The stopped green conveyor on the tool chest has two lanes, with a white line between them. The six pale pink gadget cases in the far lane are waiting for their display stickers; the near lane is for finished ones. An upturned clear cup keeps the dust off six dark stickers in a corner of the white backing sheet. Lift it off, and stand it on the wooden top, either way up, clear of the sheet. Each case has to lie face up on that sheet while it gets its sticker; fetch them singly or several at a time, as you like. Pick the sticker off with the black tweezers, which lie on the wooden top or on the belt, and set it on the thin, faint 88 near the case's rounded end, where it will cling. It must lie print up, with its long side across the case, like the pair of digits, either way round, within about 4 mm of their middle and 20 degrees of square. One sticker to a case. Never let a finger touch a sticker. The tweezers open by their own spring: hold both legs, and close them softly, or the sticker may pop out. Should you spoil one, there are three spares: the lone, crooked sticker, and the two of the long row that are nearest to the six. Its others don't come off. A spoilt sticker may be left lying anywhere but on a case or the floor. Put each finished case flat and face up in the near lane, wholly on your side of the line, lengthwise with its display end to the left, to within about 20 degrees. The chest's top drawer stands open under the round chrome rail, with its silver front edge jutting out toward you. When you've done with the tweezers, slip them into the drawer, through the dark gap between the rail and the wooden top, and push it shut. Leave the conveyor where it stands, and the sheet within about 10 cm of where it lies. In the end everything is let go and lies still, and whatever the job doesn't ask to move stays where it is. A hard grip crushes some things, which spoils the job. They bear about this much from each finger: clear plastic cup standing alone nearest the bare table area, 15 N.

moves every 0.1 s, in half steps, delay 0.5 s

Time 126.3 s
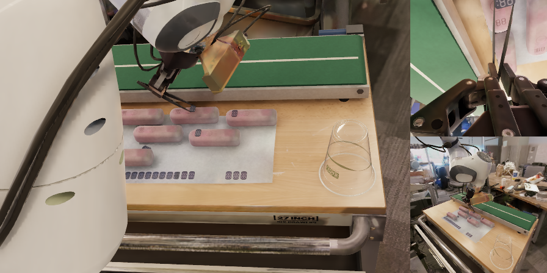C545 R453657433451584522458500409012e474527329

R481504507
R473506508500502500500
R472506510
R477508509
R480508508
R489506505
R495506504
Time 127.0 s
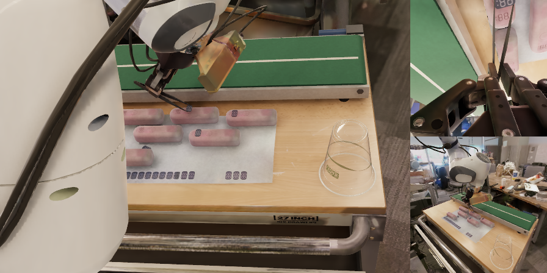C545 R449658434452585522457499410012e474528331

hold
hold
R499500502502500501505
R499500502502500501505
R500498500
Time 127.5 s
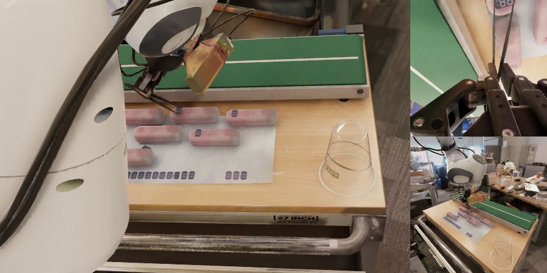C545 R446660435452585523457499410012e473529332

R501496498
R506492499
R509490497
R513488494
R514490493
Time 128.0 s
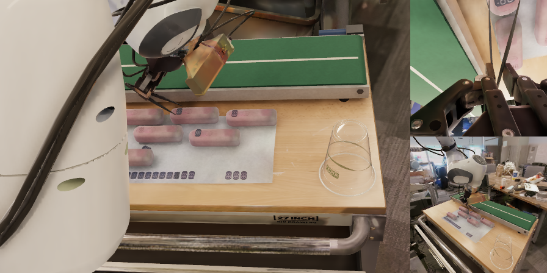C545 R446660436452584523457500410017e473529332

R513492494
R508496496
R508496496
R511494495
R509494494
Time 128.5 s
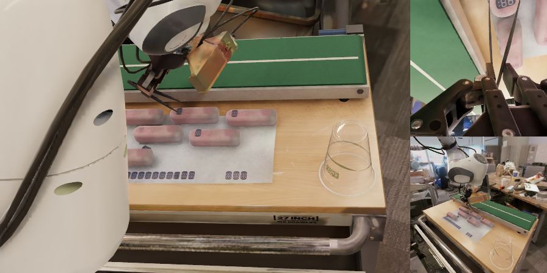C545 R449658435451584523456500410017e473528331

R503496495
hold
hold
hold
R506498487
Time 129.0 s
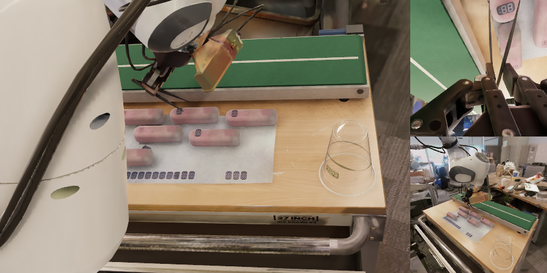C545 R451657435451584523456500410017e474528330

R514498476500496500500
R525498459500492500500
R531496453499492502500
R534498446499490502500
R534498446502490501500
R535498444502490501500
R535498444502490501500
